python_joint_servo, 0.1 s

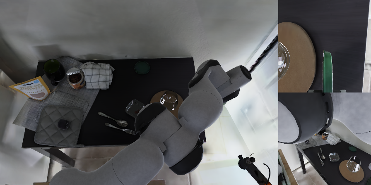R joints -56 59 11 -71 6 107 -12, 479 -463 78, -5 45 -89, 9 -89 -46, 6. Camera 13 -170 1126, 44 0 -90, 0 -100 0
arm.servo_j([-0.977, 1.028, 0.198, -1.246, 0.109, 1.873, -0.212])
arm.gripper.move(0.006)

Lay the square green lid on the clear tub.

arm.servo_j([-0.976, 0.980, 0.196, -1.308, 0.113, 1.889, -0.190])
arm.gripper.move(0.000)
